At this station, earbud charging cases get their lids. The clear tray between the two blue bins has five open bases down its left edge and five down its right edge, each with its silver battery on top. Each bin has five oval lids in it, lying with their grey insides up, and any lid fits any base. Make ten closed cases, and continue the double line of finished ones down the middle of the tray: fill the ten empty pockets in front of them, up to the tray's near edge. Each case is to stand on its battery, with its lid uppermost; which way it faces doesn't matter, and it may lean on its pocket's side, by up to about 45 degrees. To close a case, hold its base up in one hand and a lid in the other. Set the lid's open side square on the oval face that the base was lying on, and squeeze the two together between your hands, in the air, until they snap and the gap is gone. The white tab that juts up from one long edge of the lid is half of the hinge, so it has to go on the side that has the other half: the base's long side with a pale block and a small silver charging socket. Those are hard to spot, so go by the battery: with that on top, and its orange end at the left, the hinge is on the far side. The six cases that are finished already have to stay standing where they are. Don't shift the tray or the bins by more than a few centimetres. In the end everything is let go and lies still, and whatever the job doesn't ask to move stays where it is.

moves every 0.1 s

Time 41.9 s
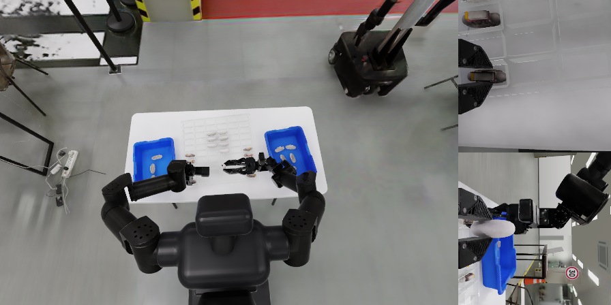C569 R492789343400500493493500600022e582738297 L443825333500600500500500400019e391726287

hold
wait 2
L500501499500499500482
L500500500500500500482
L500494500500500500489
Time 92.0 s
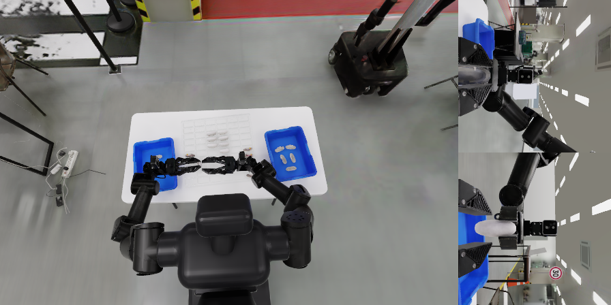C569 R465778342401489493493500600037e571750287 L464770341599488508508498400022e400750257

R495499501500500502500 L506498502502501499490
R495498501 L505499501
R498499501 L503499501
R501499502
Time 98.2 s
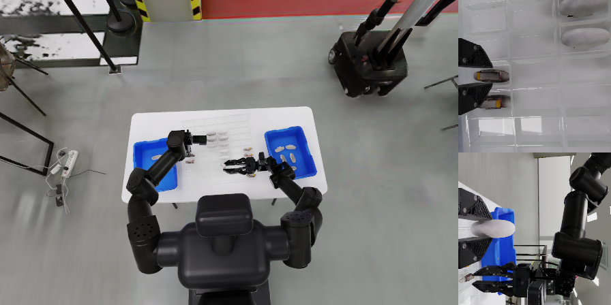C569 R492789343400500493493500600022e582747285 L439822374500600501503501400020e414734298

L501507499
L501508498
L501510498
L501509497
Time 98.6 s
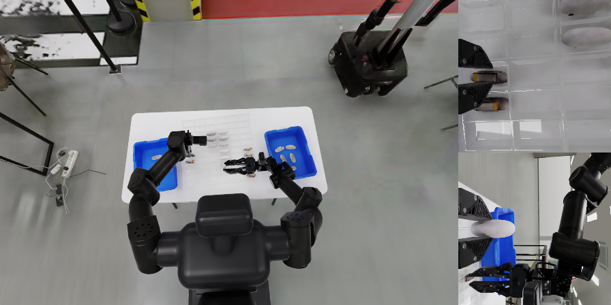C569 R492789343400500493493500600022e582747285 L439824375500600501504501400019e415734298

L501506497
L501504498
L501503498
L501503498
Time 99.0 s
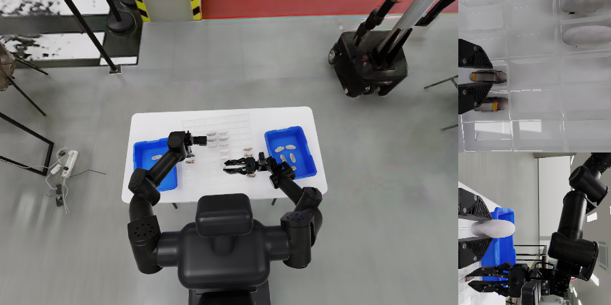C569 R492789343400500493493500600022e582747285 L439825375500600501504501400019e415734298

L501502498
L501502498
L501501499
hold
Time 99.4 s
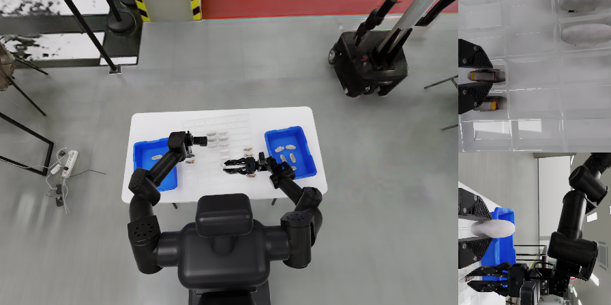C569 R492789343400500493493500600022e582747285 L439825374500600500503500400019e415735298

L500501499500500500482
L500500499500500500482
L499494501500500500488
L499489502500500500489
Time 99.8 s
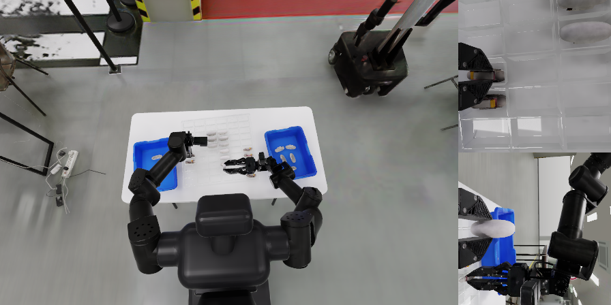C569 R492789343400500493493500600022e582747285 L439825373501600500503500400013e414734298

L500478504500500500489
L502469505
L507460502502500493490
L512455496502500486490
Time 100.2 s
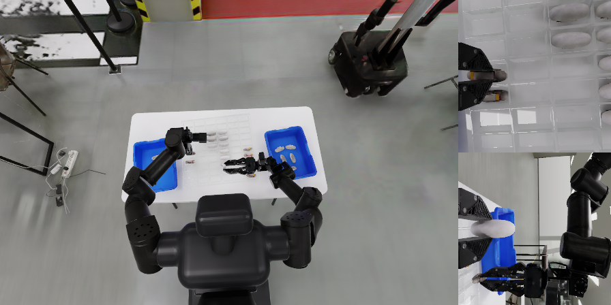C569 R492789343400500493493500600022e582747285 L442812373507600499503499400013e409732296

L513460489502499483490
L516468484502499481490
L516478481501499480490
L514482482501500480490
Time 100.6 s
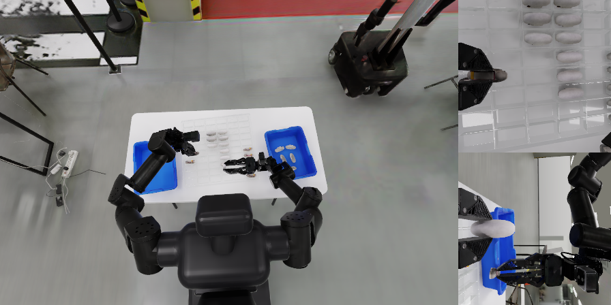C569 R492789343400500493493500600022e582747285 L450800366535594501503500400013e398734287

L514486481501500481490
L513487481501499481490
L515489479501499481490
L514491479501499481490
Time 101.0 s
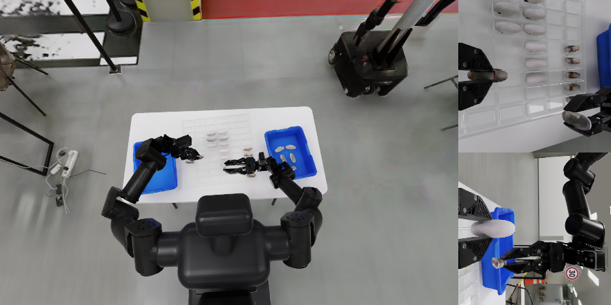C569 R492789343400500493493500600022e582747285 L457795358560580503504501400013e393737276

L516491478501499481490
L515492479500499481490
L517492480500499481490
L517493482500498481490
